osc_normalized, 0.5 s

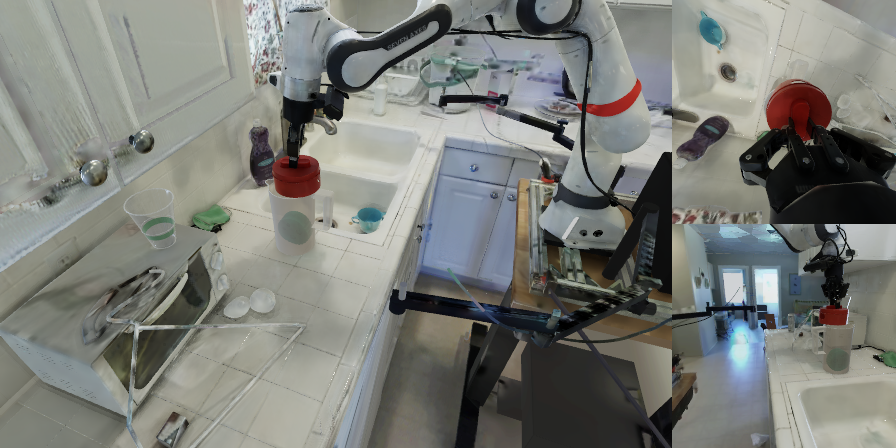R 710 252 289, 13 5 -99, -27 96 1, 27. Camera 321 1041 780, 26 -74 -62, -94 -33 0

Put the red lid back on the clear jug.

[0.023, -0.020, -0.005, -0.003, 0.004, -0.001, 1.00]
